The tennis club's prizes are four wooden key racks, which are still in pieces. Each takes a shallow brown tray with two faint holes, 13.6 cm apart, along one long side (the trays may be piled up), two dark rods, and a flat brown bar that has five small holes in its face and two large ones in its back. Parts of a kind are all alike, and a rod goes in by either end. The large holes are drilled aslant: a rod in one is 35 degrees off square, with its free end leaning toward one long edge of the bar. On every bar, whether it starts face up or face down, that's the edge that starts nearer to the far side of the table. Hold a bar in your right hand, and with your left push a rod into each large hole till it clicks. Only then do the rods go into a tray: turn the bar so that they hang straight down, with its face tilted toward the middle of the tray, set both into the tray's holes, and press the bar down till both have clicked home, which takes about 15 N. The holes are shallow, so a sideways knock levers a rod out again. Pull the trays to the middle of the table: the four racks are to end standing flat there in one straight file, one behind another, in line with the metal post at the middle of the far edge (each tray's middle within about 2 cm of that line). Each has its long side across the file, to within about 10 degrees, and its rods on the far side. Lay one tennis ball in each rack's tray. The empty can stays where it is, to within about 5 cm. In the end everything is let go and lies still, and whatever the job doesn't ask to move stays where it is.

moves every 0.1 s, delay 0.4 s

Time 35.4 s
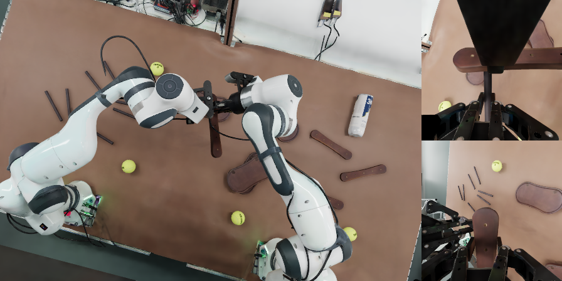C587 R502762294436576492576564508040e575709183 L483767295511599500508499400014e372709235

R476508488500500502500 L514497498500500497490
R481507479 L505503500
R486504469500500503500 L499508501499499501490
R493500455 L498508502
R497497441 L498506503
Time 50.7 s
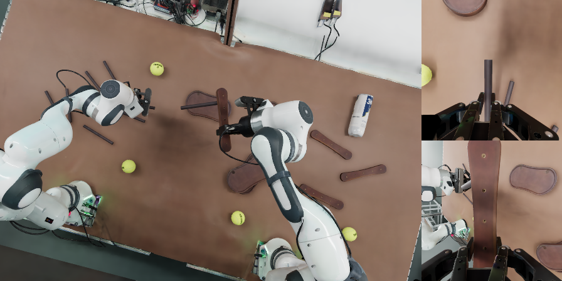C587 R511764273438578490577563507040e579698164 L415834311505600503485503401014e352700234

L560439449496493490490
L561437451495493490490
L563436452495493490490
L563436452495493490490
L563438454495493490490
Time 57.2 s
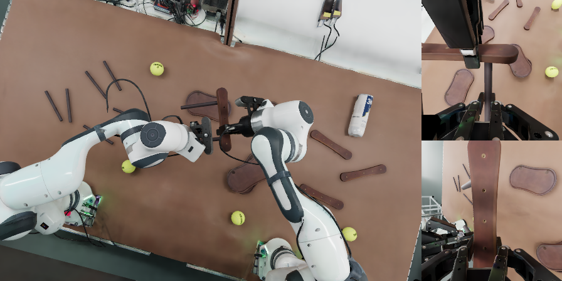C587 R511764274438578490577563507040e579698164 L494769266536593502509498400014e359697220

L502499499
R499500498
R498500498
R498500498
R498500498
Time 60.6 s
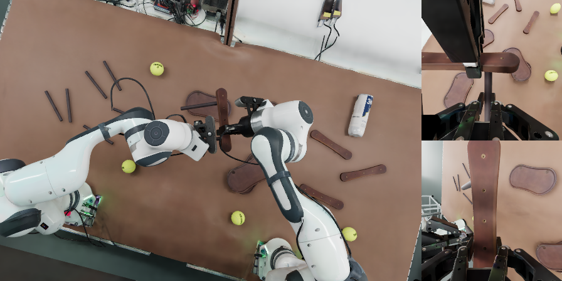C587 R511764273438578490577563507040e579698164 L498769267538592501509498400014e361698222

L497500502
L497500501
L497501501
L497501501
L498501501
L498501501
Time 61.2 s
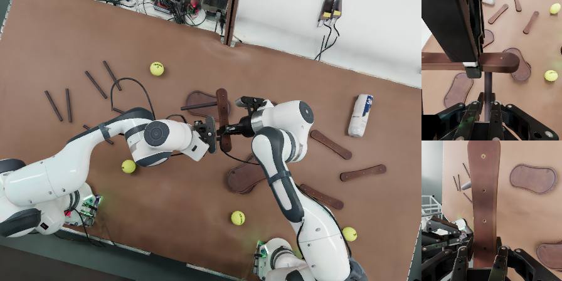C587 R511764273437577489577563507040e579698164 L498769266538592501509498400014e361698222

L498501501
L498501501
L499501501
L499501501
L499501501
L499501501
L499501501
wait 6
R491497500 L500500501
R483494500 L502499501
R481495502501500499514 L502499502
R481496504500500499506 L503499502
R483499508500500499506 L505500501
R485501513 L506500500
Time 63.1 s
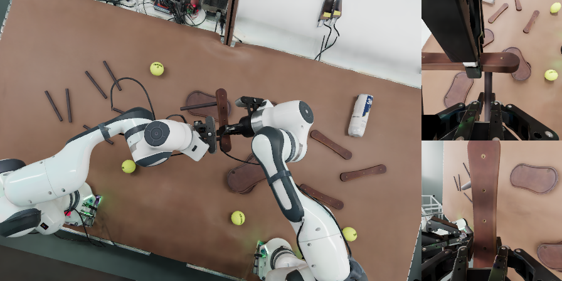C587 R511764273437577489577564507040e579698164 L497769266537593501509498400014e361698222

R489502520498500499500 L507501498
R490501525 L508500496
R493500529498499498500 L509500494
R495499531498499498500 L509500493
R497497529498500497500 L509501493
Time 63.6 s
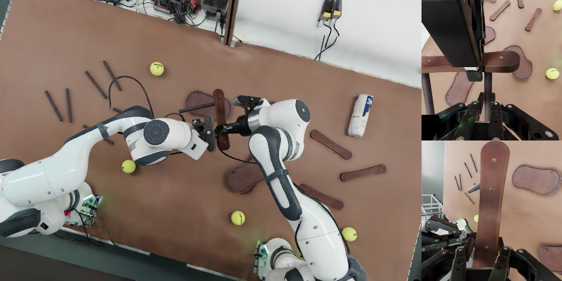C587 R508764274437577489576564508046e579699166 L496768268536593502510498401014e360698222

R500496526498500497500 L509501493
R502496520498501497500 L508501493
R503496515498501496500 L507501494
R503498510499501496500 L505501496
R503499507499501496500 L503501499
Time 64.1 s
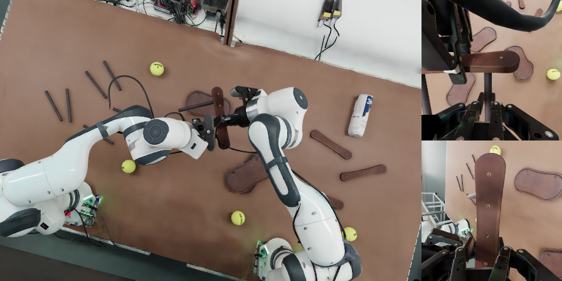C587 R507764282436575486575565509046e578703174 L496768268536593502510499401014e361698222

R505501505499501496460
R506503504499501495460
R505503503499501495460
R503502502499501496461
R503502502499501496461
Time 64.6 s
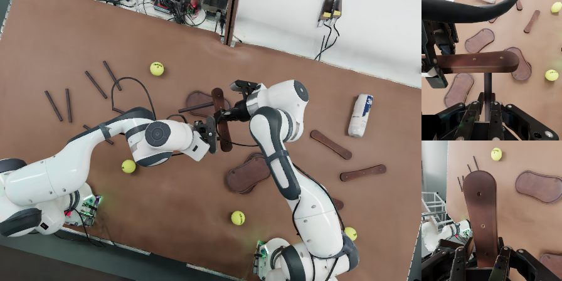C587 R506763285435575485575566509046e578706178 L498769267537593502509498400014e361699222

R503502502499501496461
R503502502499501496490
R502502502499501496490
R501502502499501497490
R501502502
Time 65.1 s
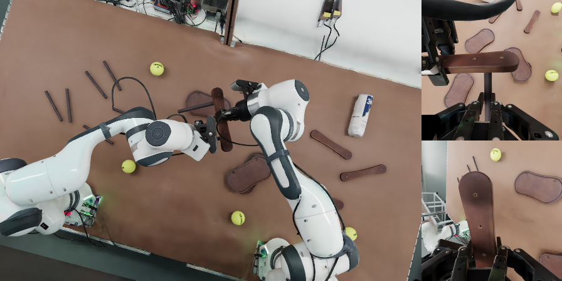C587 R507763286436575485575566508039e578706179 L498769267537593502509498400014e361699222

R500501501
hold
hold
L499500498
L499500498
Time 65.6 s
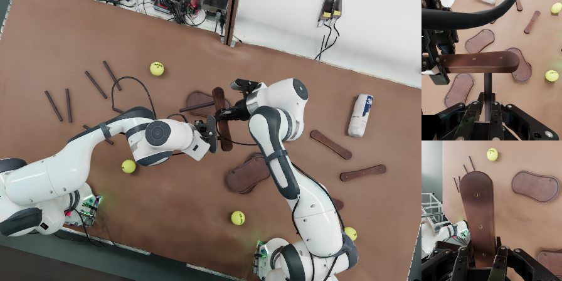C587 R508764286438577485577563507038e578706179 L498768267538593502509498400014e361699222

L499500498
L499500498
L499500498
L499500498
L499500498
hold
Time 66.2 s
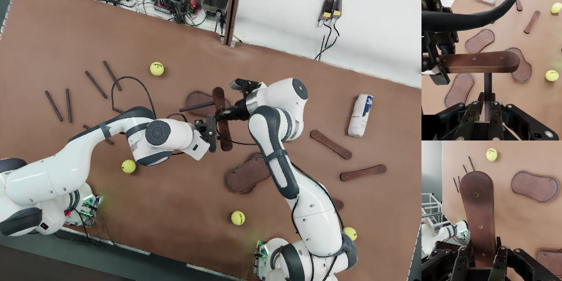C587 R508764286438577485577563507038e577707179 L498769267538593502509498400014e361699222

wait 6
R500500500501500500514
R500500500501500500507
R500500500501500500507
hold
L498499503
L497499505
L497499505
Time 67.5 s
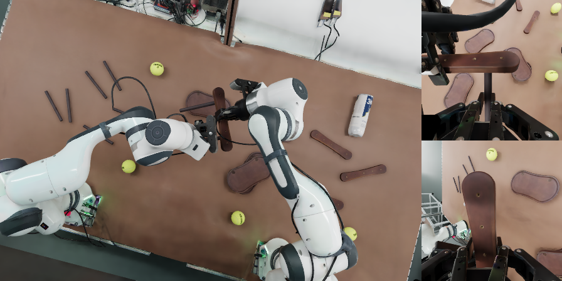C587 R508764286438577485577563507043e577707179 L498769267538593501509498400014e361699222

L497499505
L498499504
R501500498 L498500503
R501500498 L498500503
R501500497 L498501503
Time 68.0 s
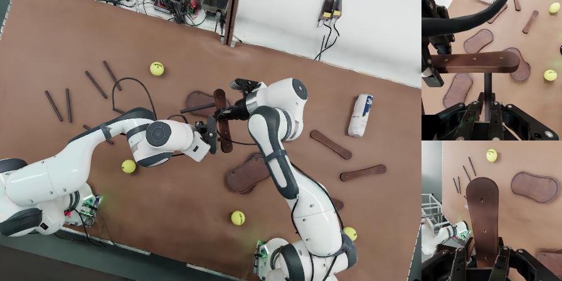C587 R508764287438577486577563507045e577707179 L498769266537593501508498400014e362699222

R501500497 L499501502
R501500497500499499500
R501500498500498498500
R501500498501498497500
R501500498501498497500
